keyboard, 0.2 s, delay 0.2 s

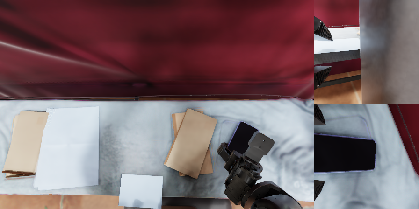R 251 764 84, 26 86 43, 85 0 -52, 90. L -109 789 -115, 41 38 83, -17 92 -34, 46. Camera 797, -4 94 33, 100 4 0

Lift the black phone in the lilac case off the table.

R> x1 L> d7 w18 x1
